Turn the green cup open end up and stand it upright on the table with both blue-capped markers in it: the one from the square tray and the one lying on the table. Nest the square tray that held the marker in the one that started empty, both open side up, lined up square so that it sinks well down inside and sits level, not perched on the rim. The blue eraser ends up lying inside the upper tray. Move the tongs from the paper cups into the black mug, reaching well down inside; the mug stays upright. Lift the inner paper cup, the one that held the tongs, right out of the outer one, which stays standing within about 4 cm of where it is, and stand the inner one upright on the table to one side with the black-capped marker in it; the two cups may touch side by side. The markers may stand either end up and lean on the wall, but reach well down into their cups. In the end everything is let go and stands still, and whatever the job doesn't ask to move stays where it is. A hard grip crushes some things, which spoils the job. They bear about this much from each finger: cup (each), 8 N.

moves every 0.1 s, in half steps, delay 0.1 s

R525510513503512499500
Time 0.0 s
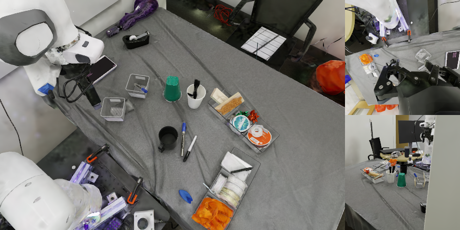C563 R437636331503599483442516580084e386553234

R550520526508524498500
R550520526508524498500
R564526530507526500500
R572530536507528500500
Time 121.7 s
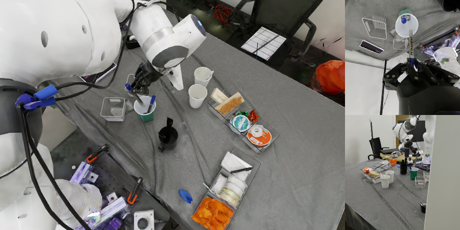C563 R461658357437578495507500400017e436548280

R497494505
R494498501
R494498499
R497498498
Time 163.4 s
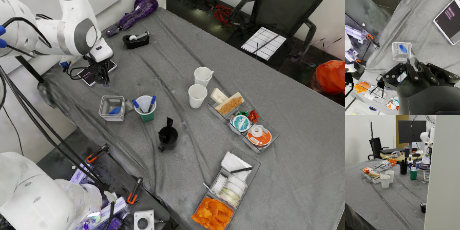C563 R429675376501599485504515599020e419546285

hold
hold
hold
hold
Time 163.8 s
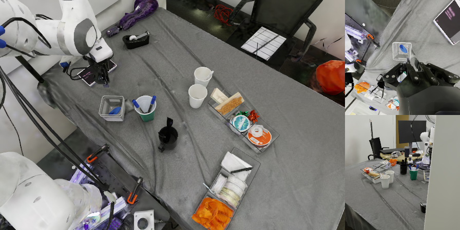C563 R429676376501599484504516599020e419546285

hold
hold
hold
hold
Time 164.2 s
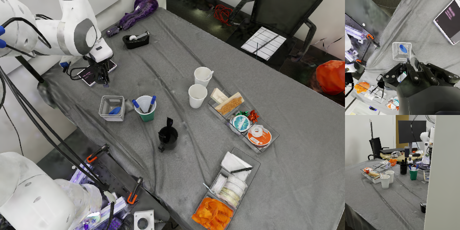C563 R429676376501599484504516599020e419546285

hold
hold
hold
hold
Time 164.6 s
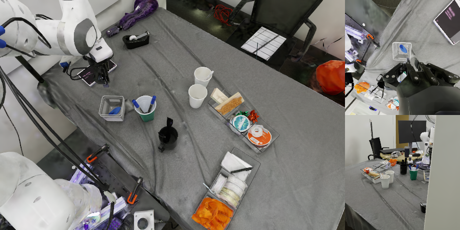C563 R429676376501599484504516599020e419546285

done
